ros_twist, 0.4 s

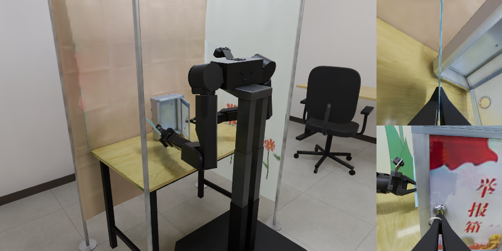R 508 -60 149, 40 92 -1, 92 -40 2, 4. L 521 158 105, 96 -23 -18, -8 -80 60, 1. Base. Camera -774 1047 737, 72 -60 -34, -64 -77 0

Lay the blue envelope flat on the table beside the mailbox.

right_twist: {linear: {x: 0.000, y: 0.000, z: 0.000}, angular: {x: 0.00, y: 0.00, z: 0.00}}
right_gripper: {position: 0.000}
left_twist: {linear: {x: 0.022, y: 0.033, z: -0.040}, angular: {x: -0.63, y: 0.29, z: 0.21}}
left_gripper: {position: 0.000}
cmd_vel: {linear: {x: 0.000, y: 0.000}, angular: {z: 0.000}}
